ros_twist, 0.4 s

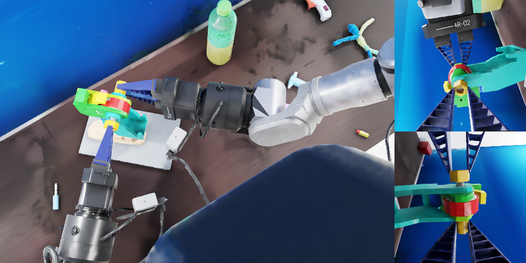R 459 -23 200, 60 80 0, 0 1 100, 20. L 395 37 199, 74 -68 0, 11 12 -99, 23. Camera 136 6 878, 25 -15 -96, -52 -85 0

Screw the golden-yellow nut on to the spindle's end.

right_twist: {linear: {x: 0.001, y: -0.001, z: 0.000}, angular: {x: 0.00, y: 0.00, z: 0.00}}
right_gripper: {position: 0.000}
left_twist: {linear: {x: 0.002, y: -0.002, z: 0.000}, angular: {x: 0.02, y: -0.02, z: -0.02}}
left_gripper: {position: 0.000}
